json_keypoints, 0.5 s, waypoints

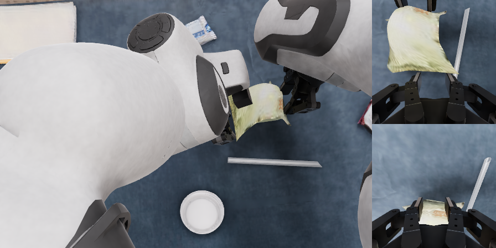R 557 -201 86, -2 19 -98, -100 -7 1, 36. L 511 -78 72, 5 -38 -92, -99 -14 0, 40. Camera 121 7 842, 45 -1 -89, -2 -100 0
{"right": {"points": [559.6, -223.4, 204.3, 585.0, -199.0, 86.3, 529.4, -203.0, 86.6]}, "left": {"points": [504.4, -32.8, 182.5, 481.1, -82.4, 71.6, 540.5, -73.7, 71.5]}}

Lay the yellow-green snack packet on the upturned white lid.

{"right": {"points": [493.6, -192.7, 201.7, 520.4, -161.9, 85.4, 464.1, -163.6, 85.6]}, "left": {"points": [447.8, 4.1, 182.7, 422.0, -47.1, 73.0, 482.1, -41.2, 72.7]}}
